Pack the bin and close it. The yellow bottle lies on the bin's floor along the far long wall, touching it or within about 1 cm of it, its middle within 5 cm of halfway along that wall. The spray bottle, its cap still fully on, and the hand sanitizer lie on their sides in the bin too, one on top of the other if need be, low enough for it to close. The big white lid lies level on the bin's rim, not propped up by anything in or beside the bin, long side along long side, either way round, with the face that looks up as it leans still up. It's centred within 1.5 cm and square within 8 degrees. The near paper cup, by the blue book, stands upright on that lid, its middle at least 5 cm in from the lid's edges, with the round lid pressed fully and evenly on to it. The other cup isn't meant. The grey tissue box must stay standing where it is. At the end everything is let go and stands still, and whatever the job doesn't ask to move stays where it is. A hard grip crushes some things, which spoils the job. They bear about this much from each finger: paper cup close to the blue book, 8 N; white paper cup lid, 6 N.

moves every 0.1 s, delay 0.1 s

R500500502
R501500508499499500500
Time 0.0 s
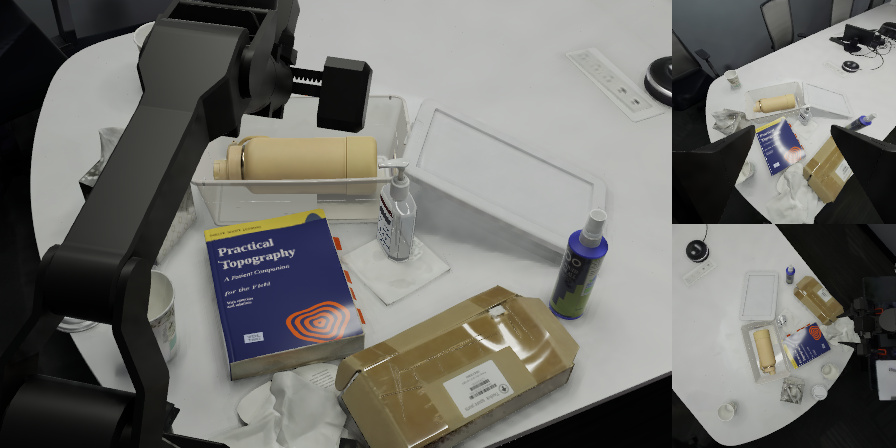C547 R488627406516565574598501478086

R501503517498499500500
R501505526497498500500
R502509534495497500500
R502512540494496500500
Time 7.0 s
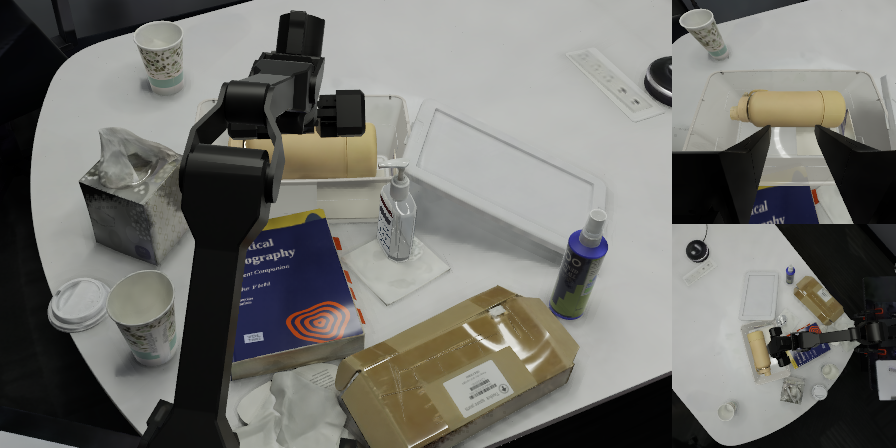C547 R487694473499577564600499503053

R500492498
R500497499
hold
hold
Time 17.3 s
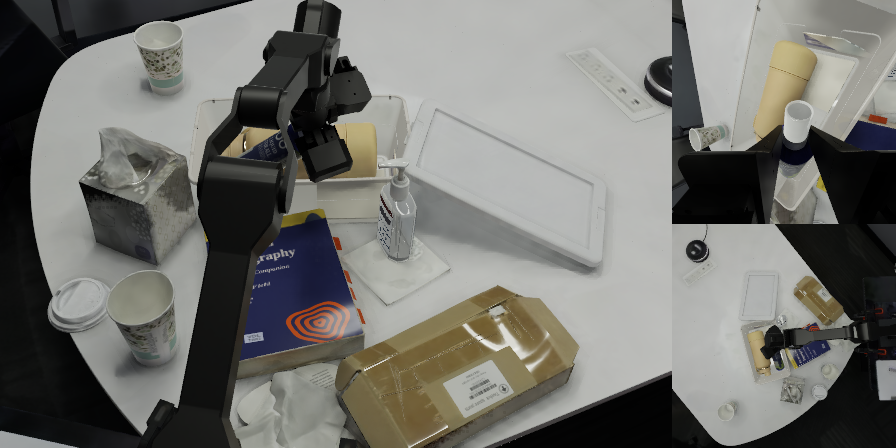C547 R491697471498588548536545419024

hold
R500505501
R500510501
R500513502
R501515501
R501514501499501501490
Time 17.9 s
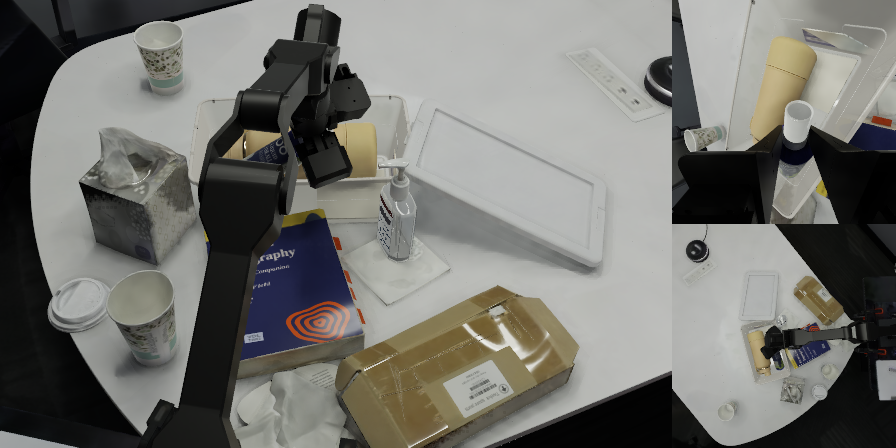C547 R491701471498588548536545419024

R501514502
R501514502
R501512502499500500490
R501511501
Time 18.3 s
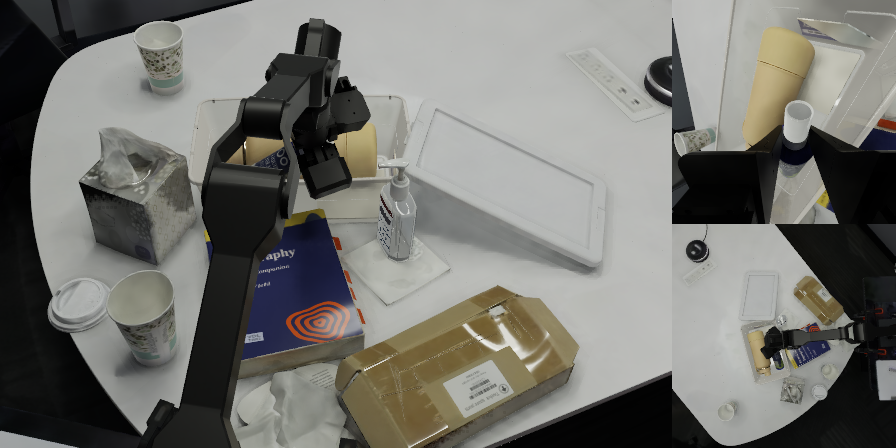C547 R491707472498588547536544418024

R500509501
R500506500
R500502500
R500500500500500500515
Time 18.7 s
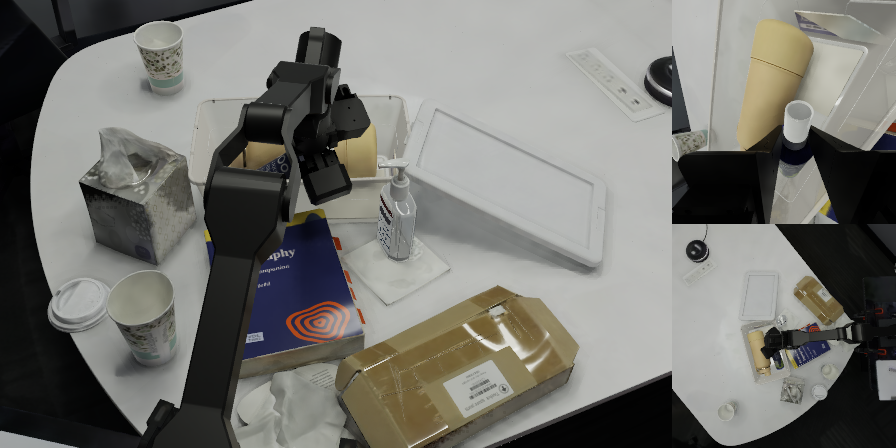C547 R491710472498589546536544418024

R500500500500500500515
R500501500500500500515
hold
hold
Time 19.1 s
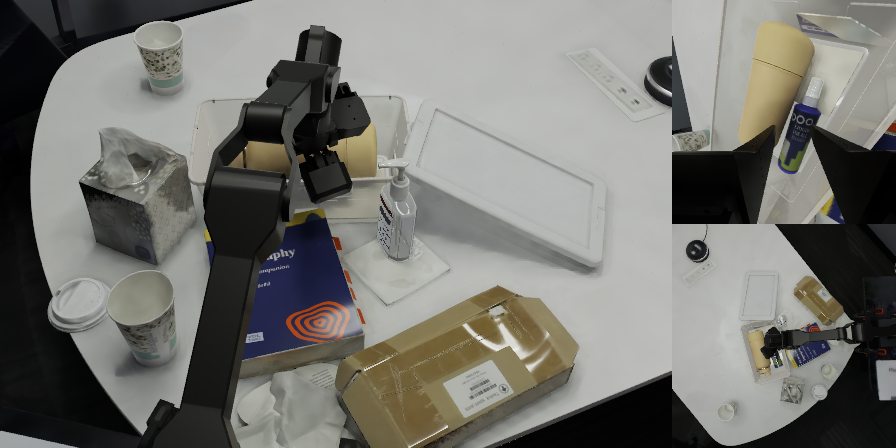C547 R491709472498588547536544418038

hold
R500502499
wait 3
R500495498
R500490496
R501487495500500500509
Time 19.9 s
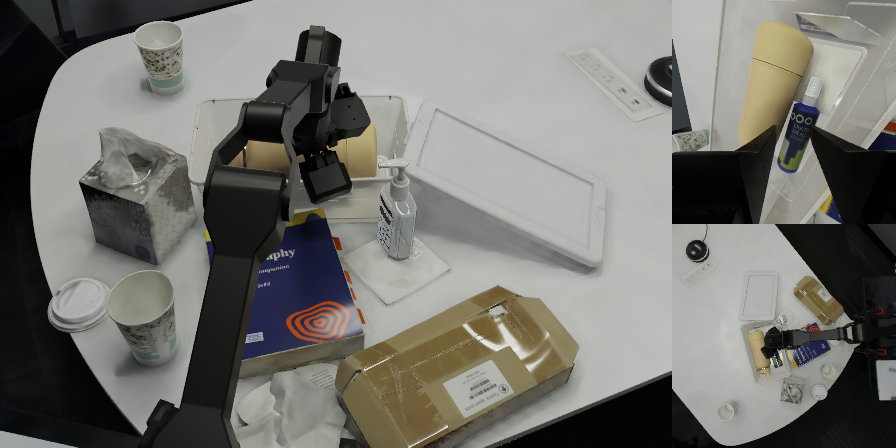C547 R491709472498588547536544418037

R501487495500499500509
R501487494500498498500
R500488494500496497500
R501488494500495495500
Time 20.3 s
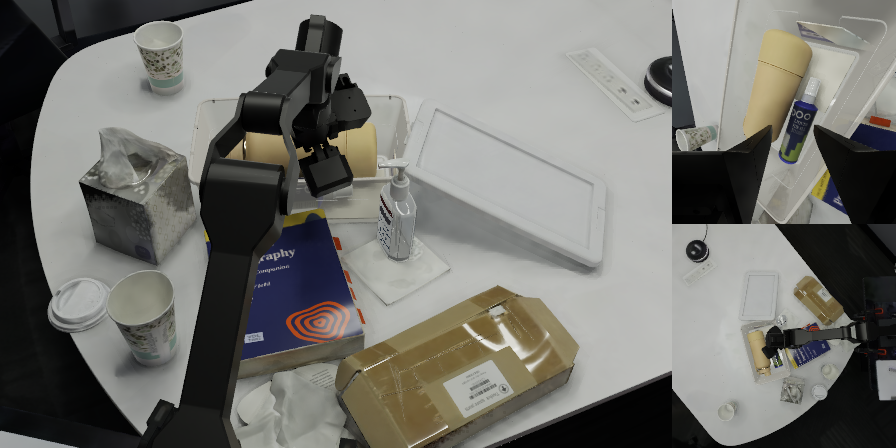C547 R491703469498588547538544419047

R501487495501493494500
R500487495501493493500
R501487495501493494500
R501487495501493494500
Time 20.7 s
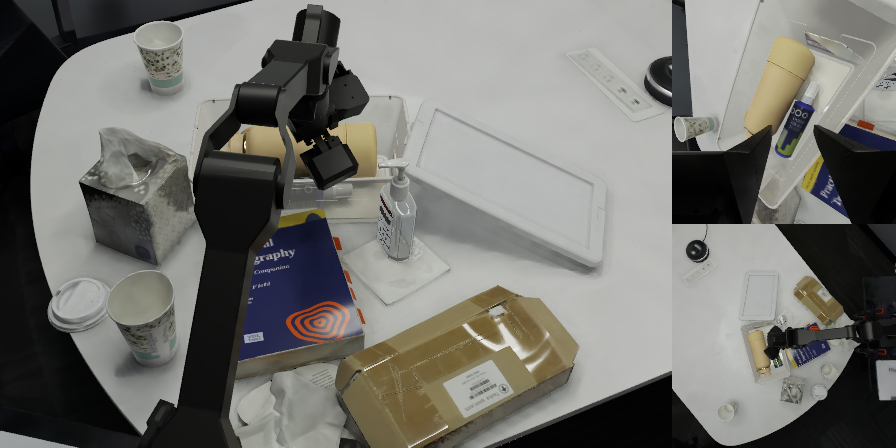C547 R491699468499588547547542423047

R501487495501492494500
R500488495500492493500
R500487495500493493500
R501487495501493494500
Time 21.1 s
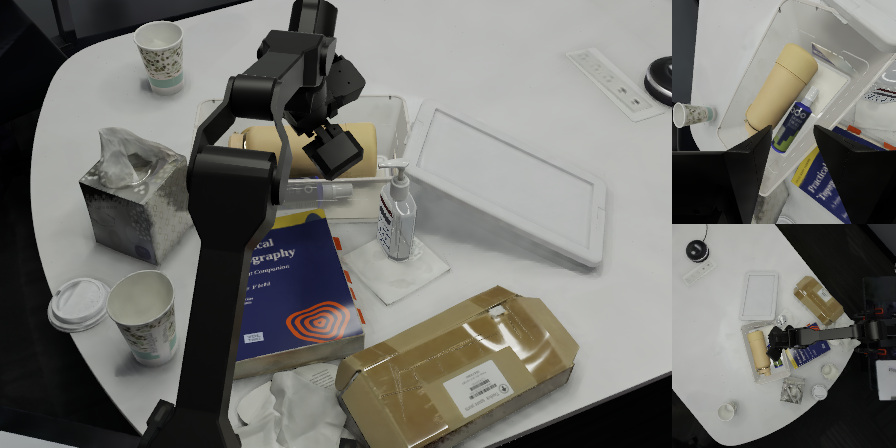C547 R491694466501588548559539429047

R501487495501493494500
R500488495501492494500
R500487495501492493500
R501487495500493493500
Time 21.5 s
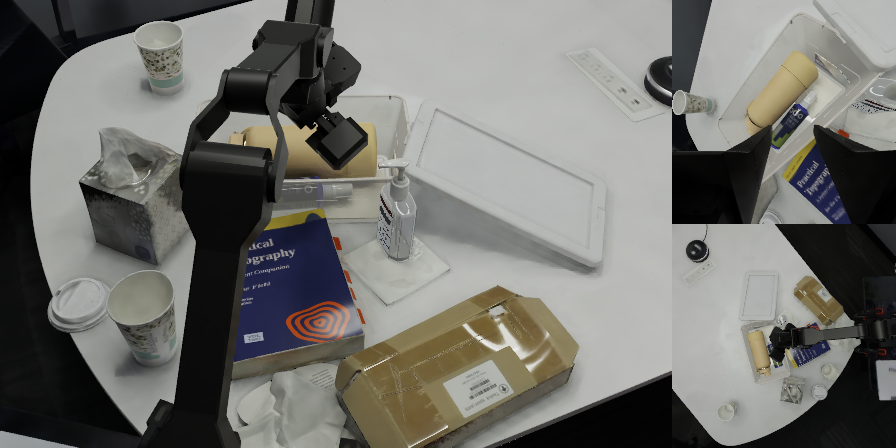C547 R491688464503587549570534437047

R501487495500493494500
R501487495501493494500
R500486495501493494500
R501487495501493493500
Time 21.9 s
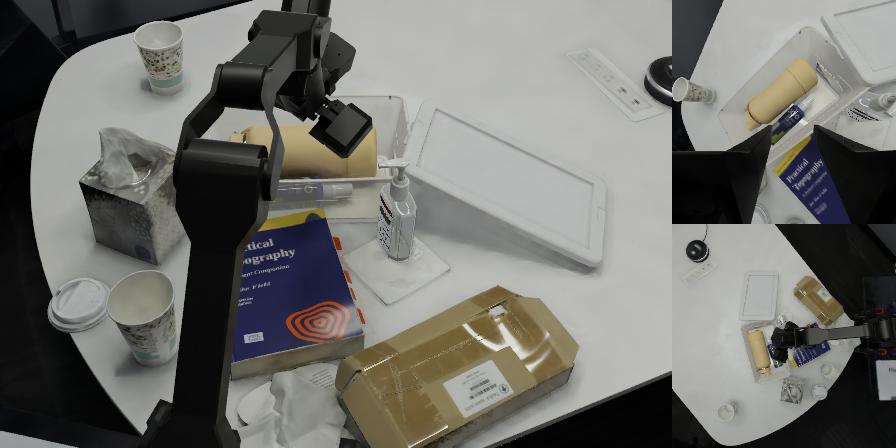C547 R491683462505586550579528445047

R501486495501492493500
R500492497500495496500
R500497499
hold
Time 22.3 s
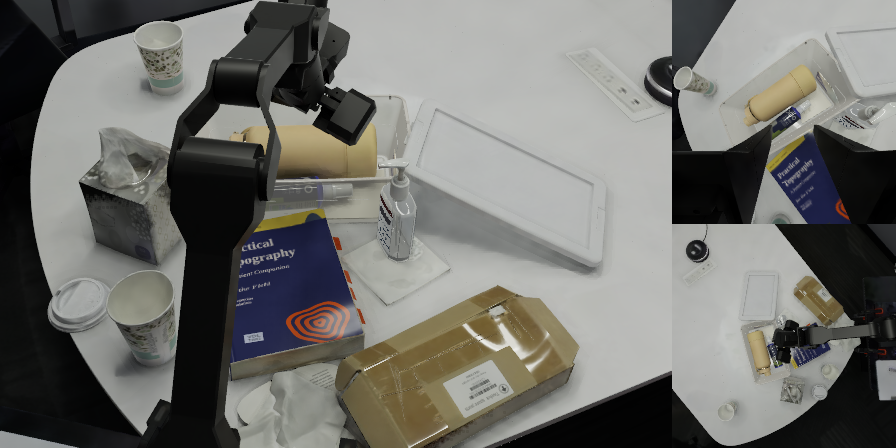C547 R491679461506585552585523453047

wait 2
R502500500
R505501500502500499500
R510502499504499498500
R516504497506498496500
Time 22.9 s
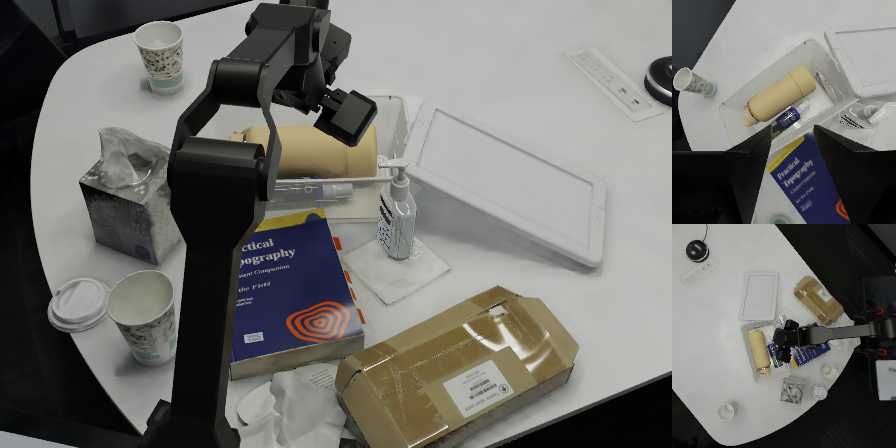C547 R492679461506585552585523452047

R520503495508497495500
R523503493509497494500
R524503489509496493500
R525503485509496491500
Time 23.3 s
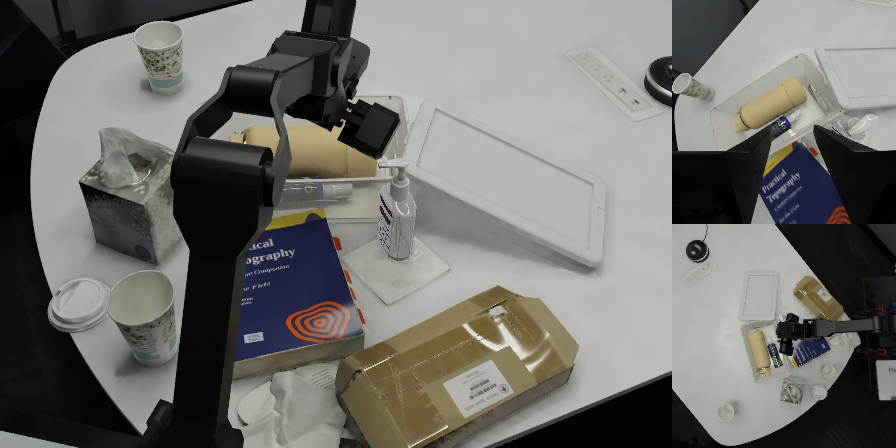C547 R501681458510578562588522458047

R525503481510497490500
R524502478510497490500
R522501475510497489500
R520500473509498489500
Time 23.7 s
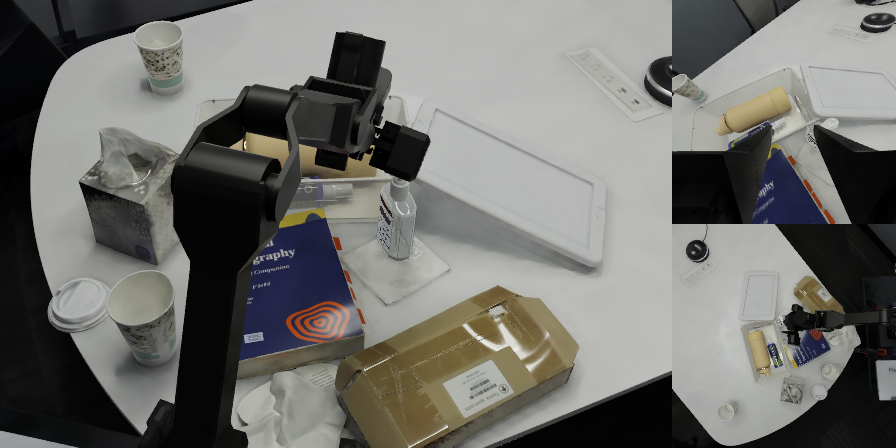C547 R510682450516567572593515465047

R516500472509498489500
R513498473508498489500
R511497475506499490500
R508498478505499492500
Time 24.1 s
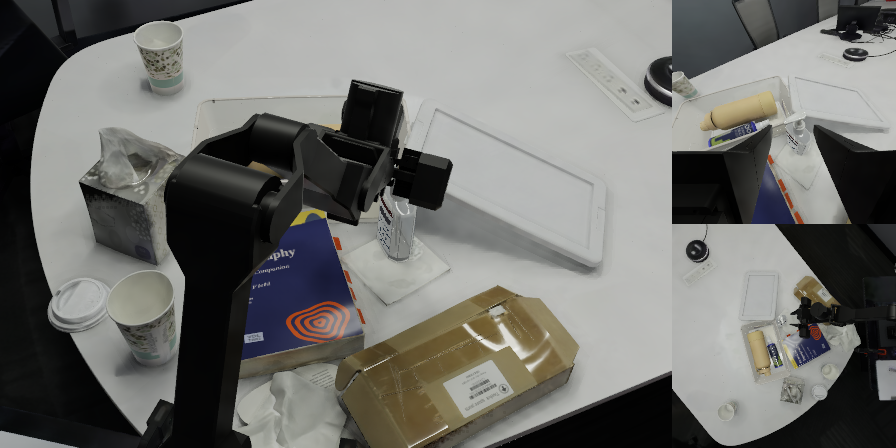C547 R517681440523556580595505470047

R505499483504499494500
R503498490502500497500
R502498496
hold
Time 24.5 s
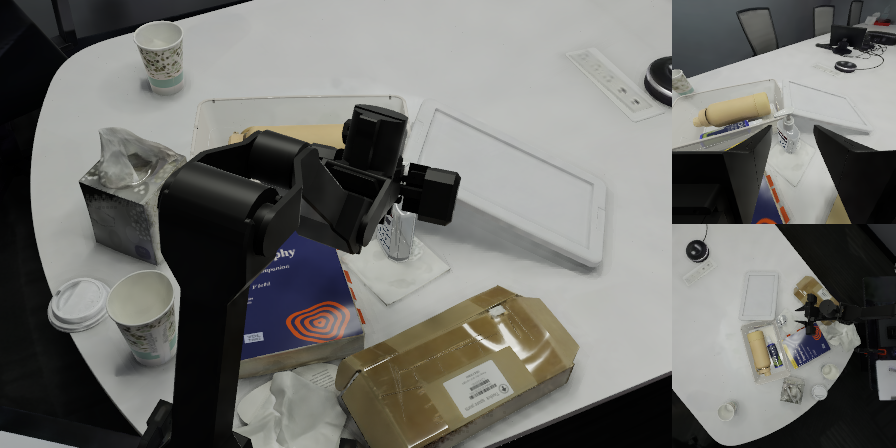C547 R519680434525550583596500471047

hold
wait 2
R501504503
R501509506
R502511508
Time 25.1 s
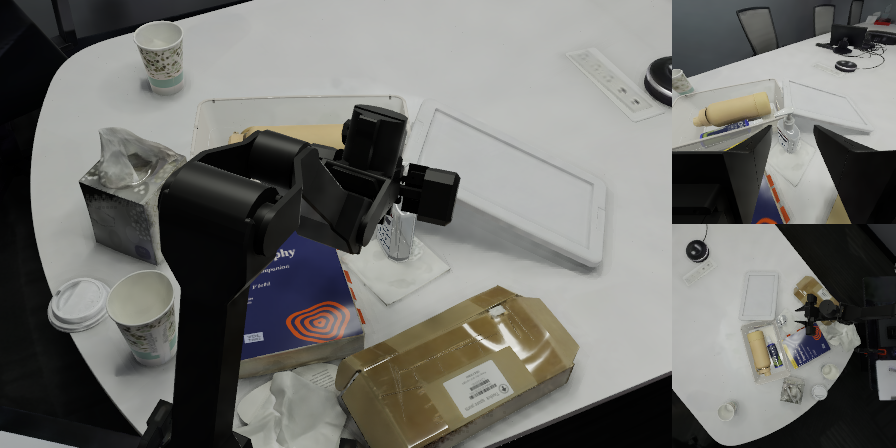C547 R518680434525550583596500471047

R503511508
R503510508
R503510508
R502511508
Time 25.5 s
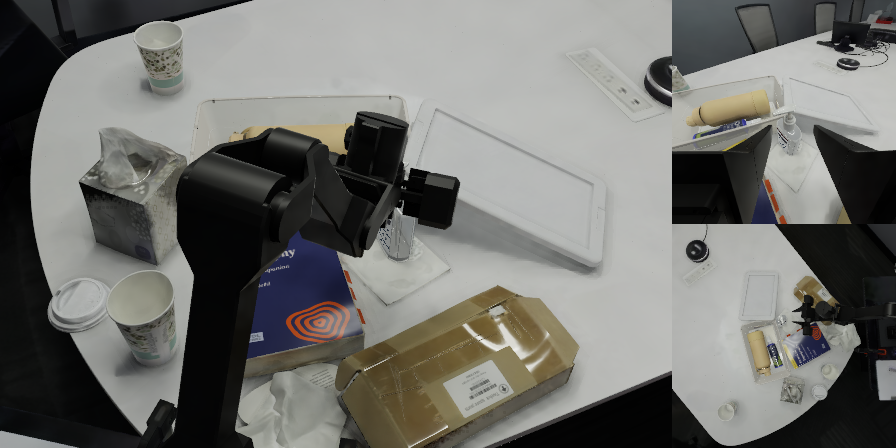C547 R519686437525551582596500471047

R502510508
R503510508
R503510508
R503511507
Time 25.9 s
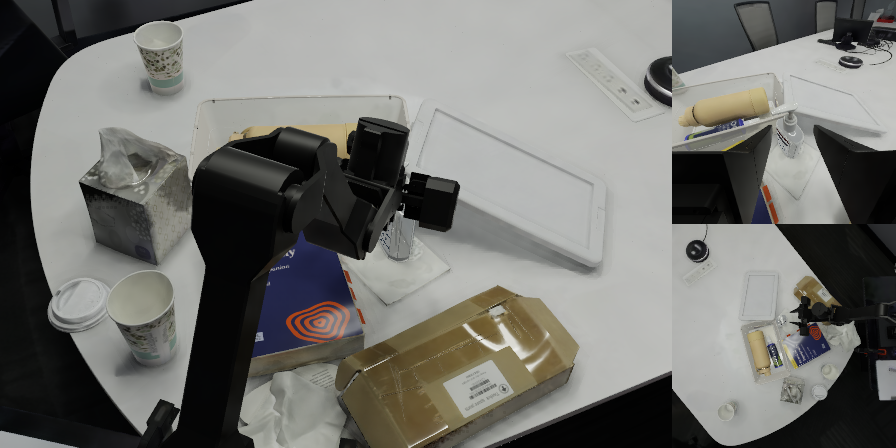C547 R520690440525551582596500471047

R502511508
R502511508
R502510508
R503511507
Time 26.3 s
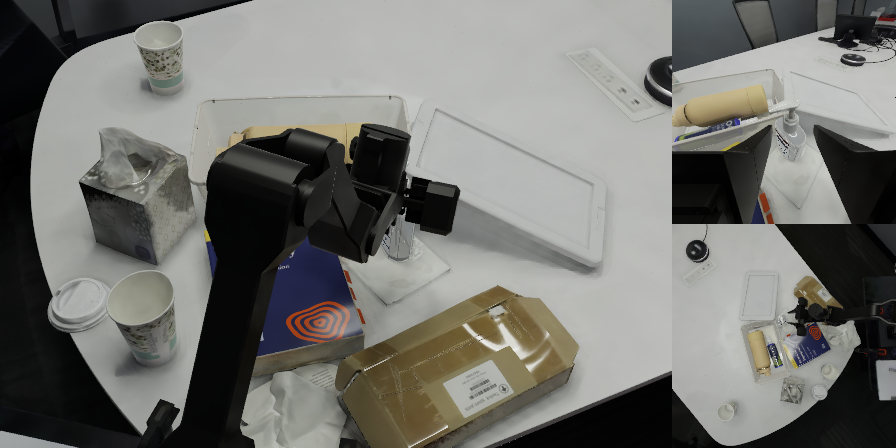C547 R521695443525551582596500471047

R503510508
R503510509
R503510509
R503509509
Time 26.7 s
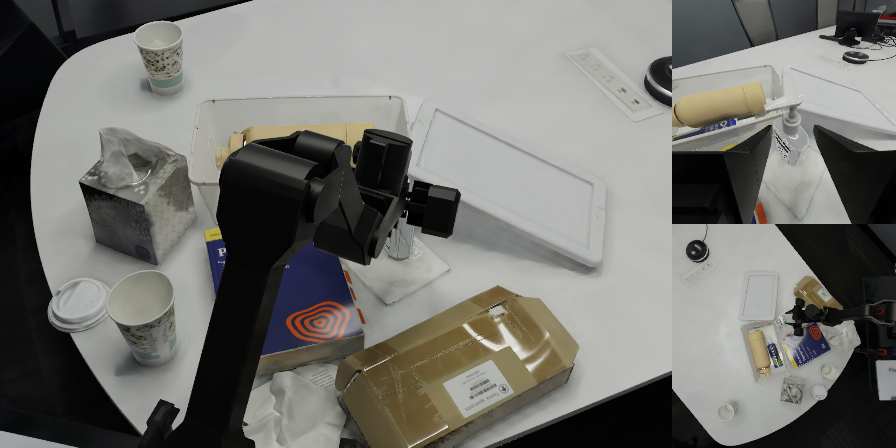C547 R522698445525551582596500471047

R503508510
R503505512
R503506511
R503505510
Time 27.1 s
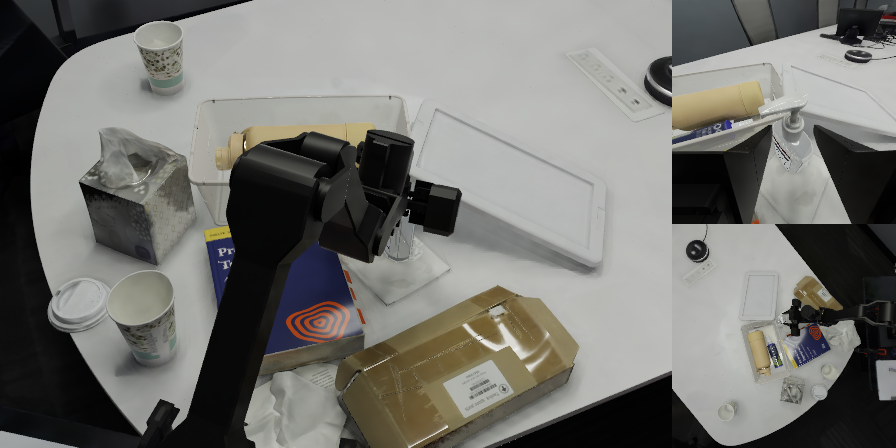C547 R523702450525551582596500471047

R503505509
R502503505
hold
R500500500501500500460
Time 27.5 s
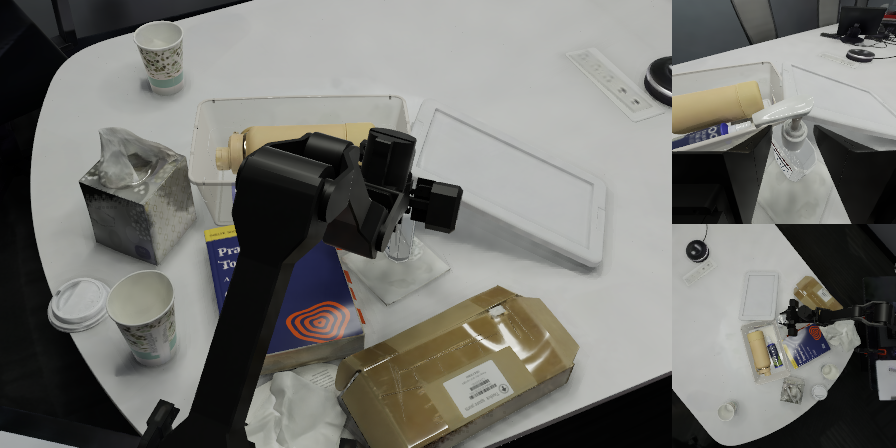C547 R524704452525551582596500471047

R500500500501500499460
R500501500500500500470
R499501500500500500478
R500500500500500500478
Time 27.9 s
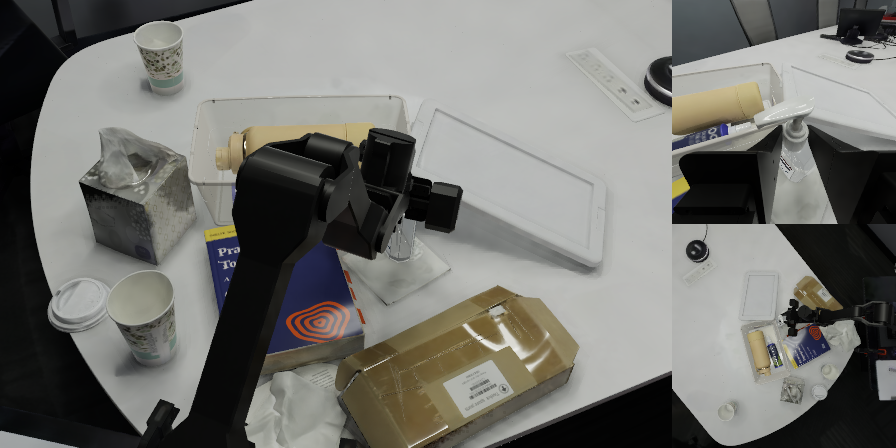C547 R524704453525550583596500471024

R500501499500500500478
R499499494
R498499489
R497498487
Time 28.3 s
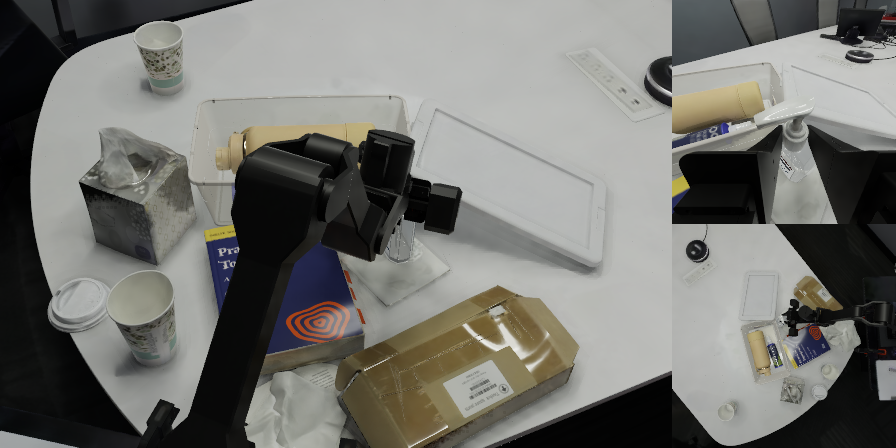C547 R524704452526550583596500471024

R497497487
R497495487
R497494488
R499490491
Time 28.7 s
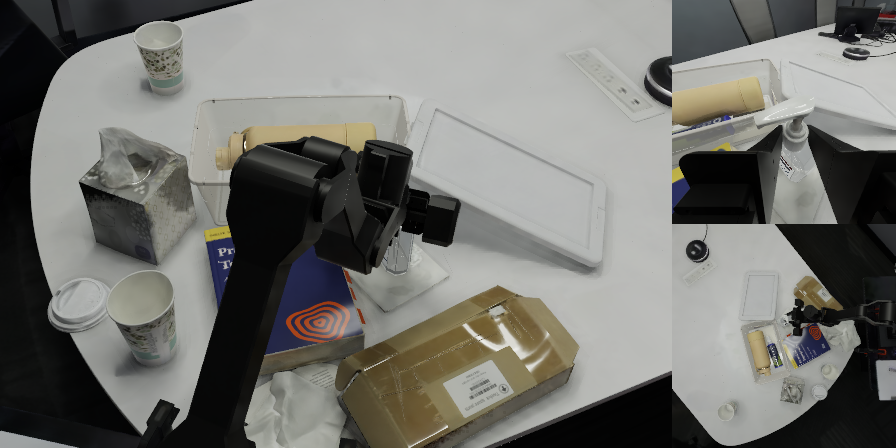C547 R523703446526551582595500470024

R499489493
R499485496499501503490
R499485498498502506490
R499483500497504510490
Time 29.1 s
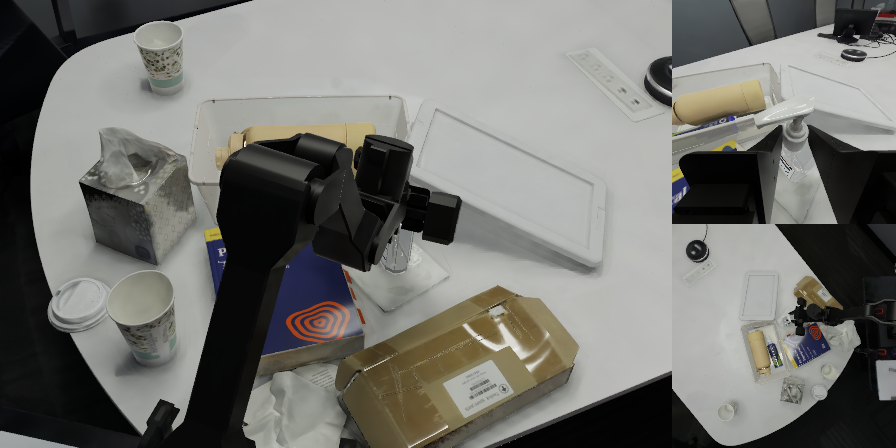C547 R522698443525552581595502469024

R500485500496506514490
R500484501495506516490
R500484501495506516490
R500484501495506515490
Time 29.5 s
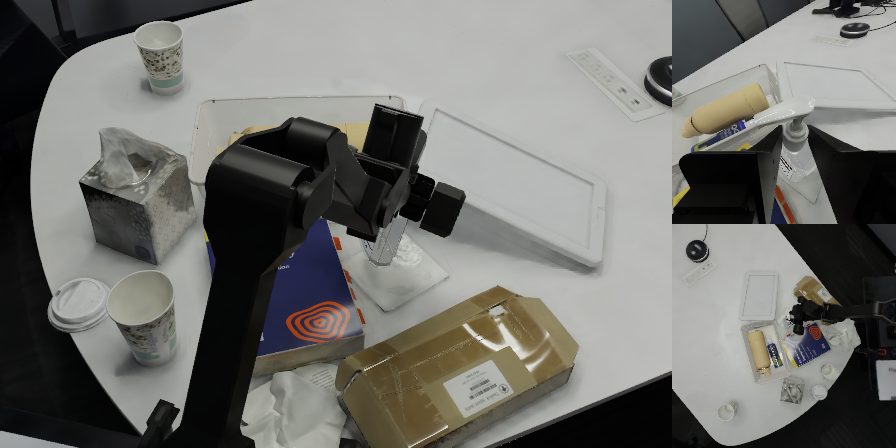C547 R522693443521562576590517460024

R500485501495506515490
R499484501495506516490
R499485501495506516490
R499484501495506515490
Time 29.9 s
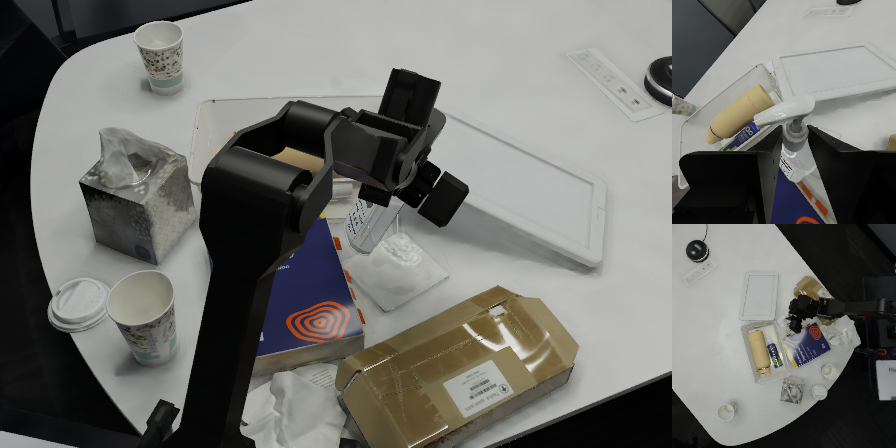C547 R522688443514571569581532450024

R500484502495506515490
R499485501495507516490
R499485500495507516490
R499485500495506516490
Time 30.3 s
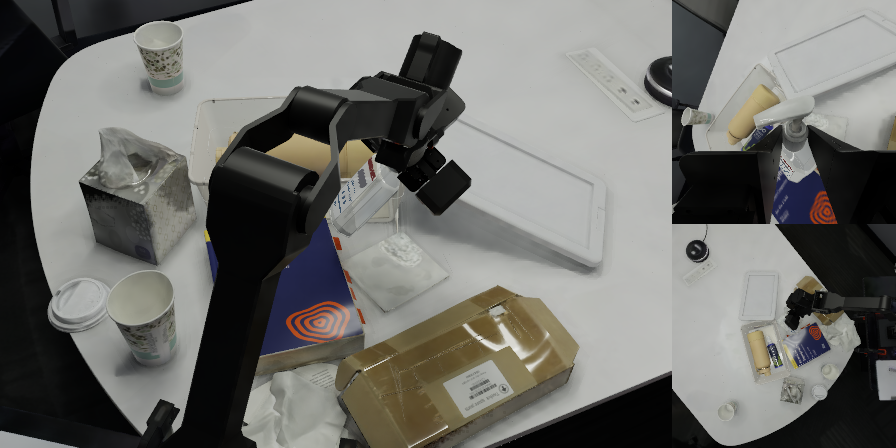C547 R522682444504578562567544440024

R499485501495506516490
R500485501495506515490
R499485501495506515490
R500490501497504509490
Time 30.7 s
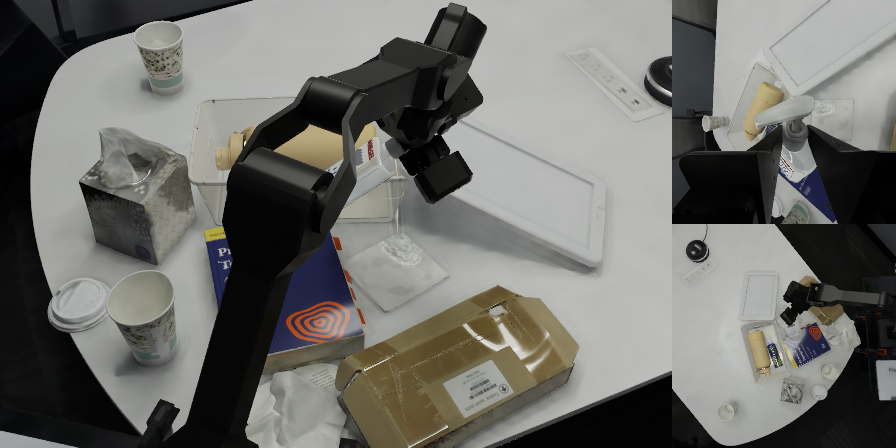C547 R522677444493583556550552430023

R500495501500501503490
hold
hold
hold
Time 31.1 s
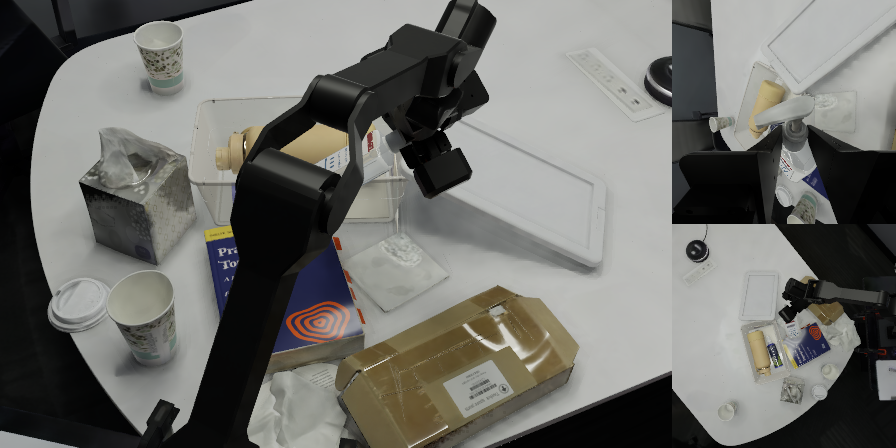C547 R522675444490583555545553428023

hold
R494502507500501502490
R480509524499503506490
R460517544498505510490
R443525554497507513490
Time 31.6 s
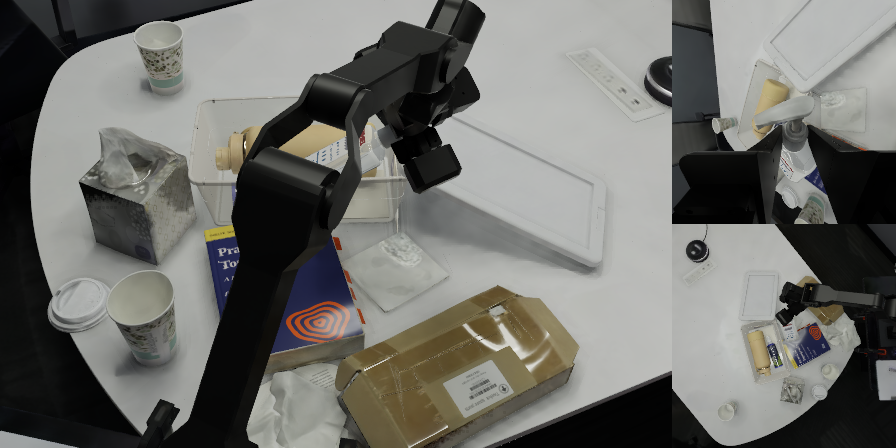C547 R517678450487583555541555427023

R435529552497508514490
R440527541497507513490
R459519525497504508490
R484507510499502503490
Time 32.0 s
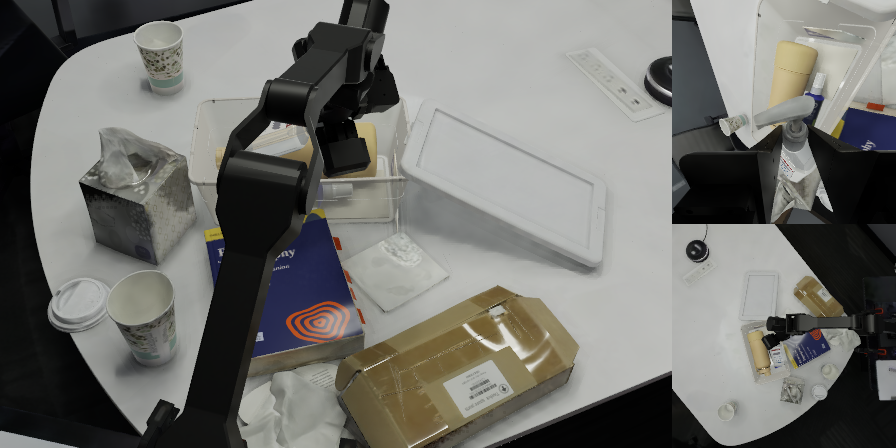C547 R493690468478583552524556421023

R498500502
R502499500
hold
hold
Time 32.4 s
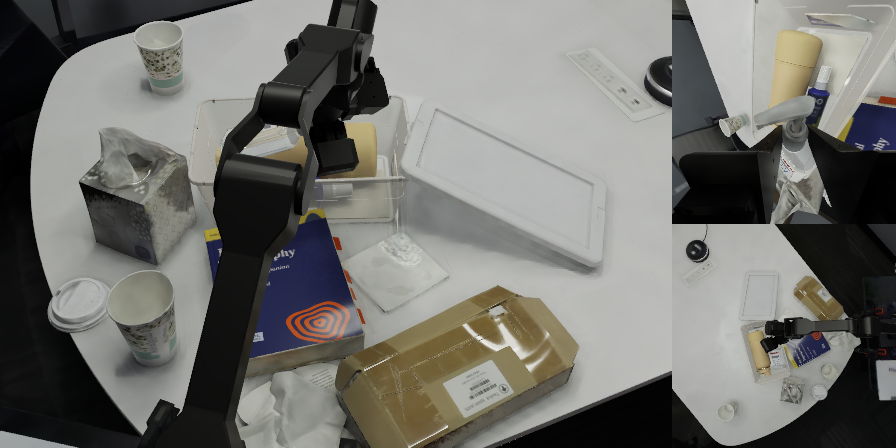C547 R491691469478583552522556420023

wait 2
R500505501
R500510502
R500513502
R500515501
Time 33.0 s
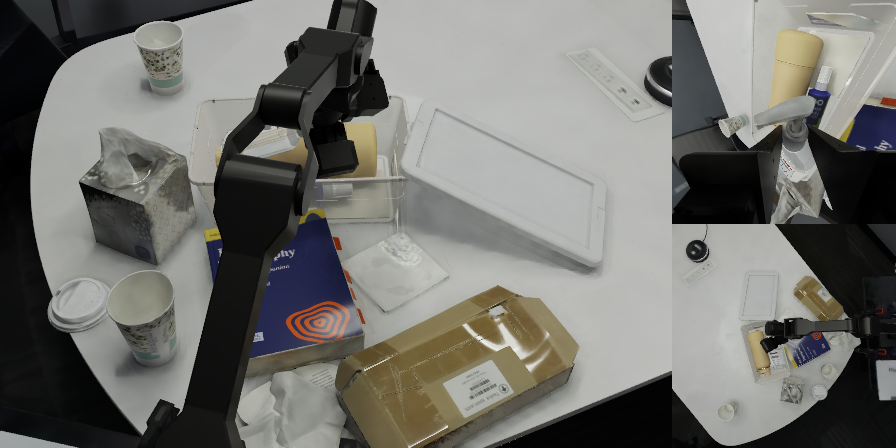C547 R491693470478583552522556420023

R500514501499500500490
R500513502
R500513502499500500490
R501513502
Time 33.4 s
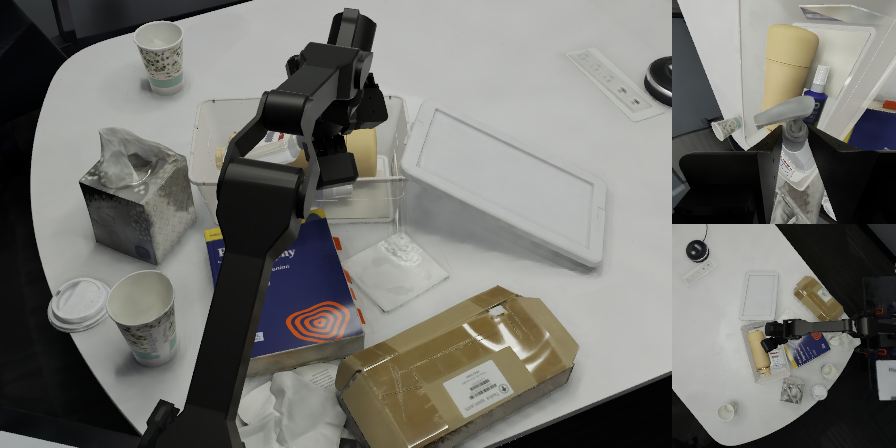C547 R491699470478583551522555420023

R501512503499500500490
R501513502
R501512502
R500513501499500500490
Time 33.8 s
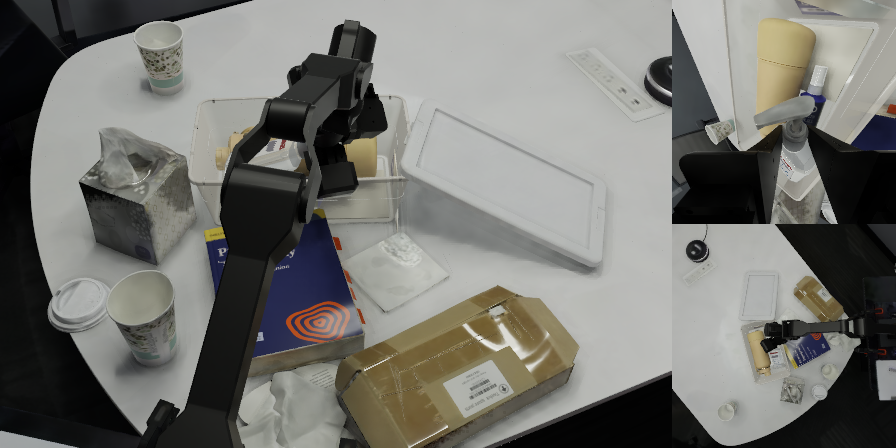C547 R492703470478584550522554419023

R500511501
R500509501
R500505501
R501502500
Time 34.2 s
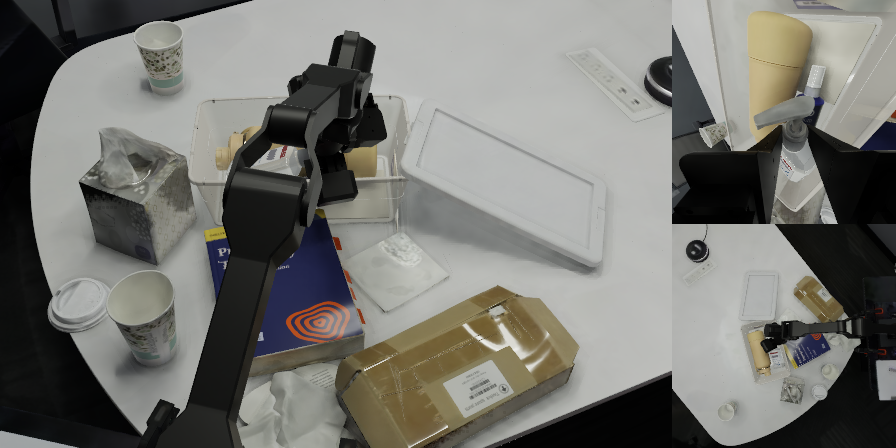C547 R492708471478584549522553418023

R501501500499500500515
R500500500499500500515
R500500500500500500514
hold
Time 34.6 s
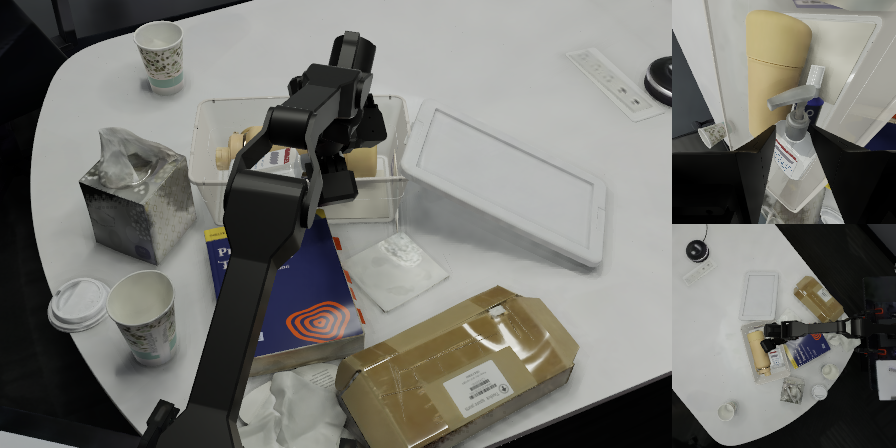C547 R492708471478585549522553418038

hold
hold
hold
hold
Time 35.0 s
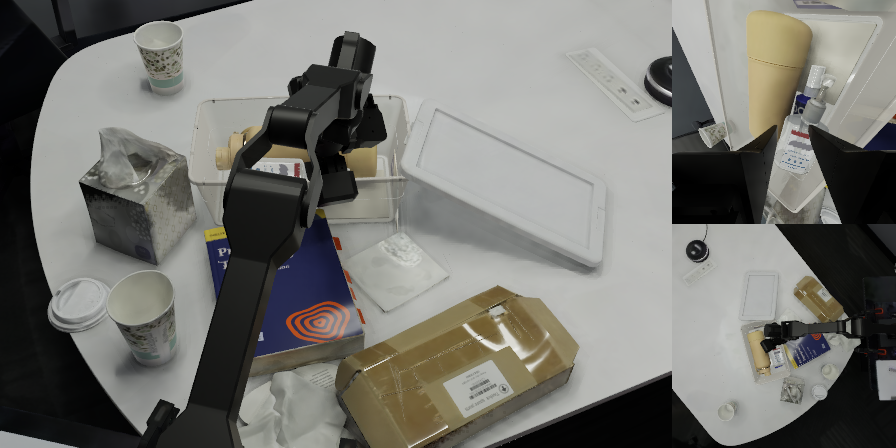C547 R492708471478584549522553418035

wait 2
R501495498
R501490496
R502488494500500500507
R502488494500500500507
R503489494500499498500
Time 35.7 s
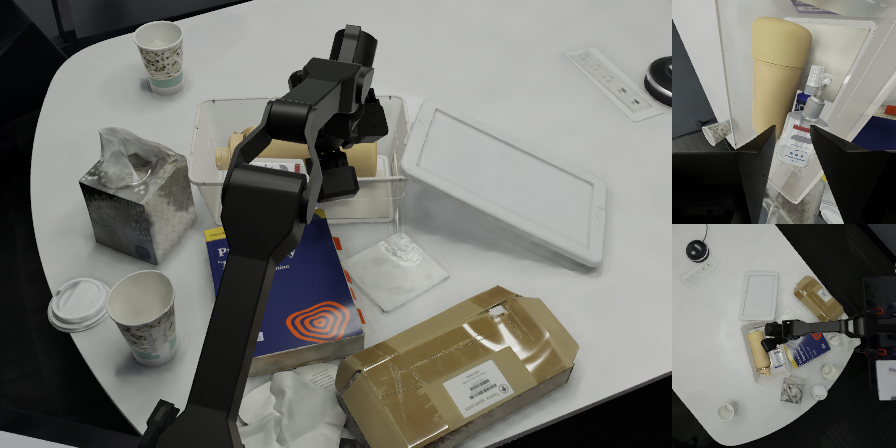C547 R492704469478584549522553418040

R502488495500497497500
R502489494501496496500
R502488494501495495500
R502488494501495494500
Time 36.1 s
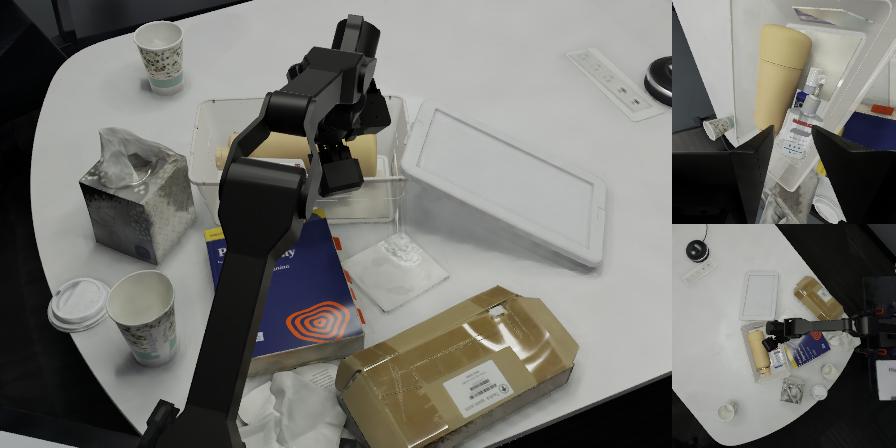C547 R493699467479585549527553420042

R503488495501495494500
R503488495501495494500
R503489494500495494500
R502488494501495494500
